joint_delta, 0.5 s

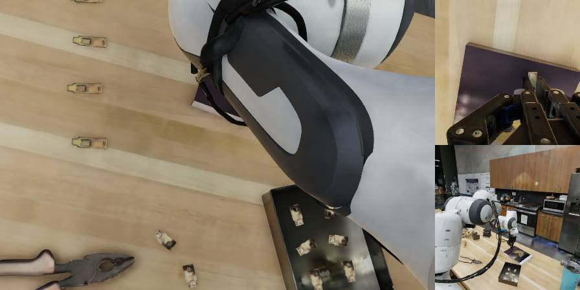R joints -6 16 5 -112 -3 130 96, 620 -18 45, 4 -2 -100, 99 -10 4, 11. Camera 297 206 695, 27 -27 -92, -7 -96 26

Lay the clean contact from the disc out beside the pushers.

R587543533557486466587489
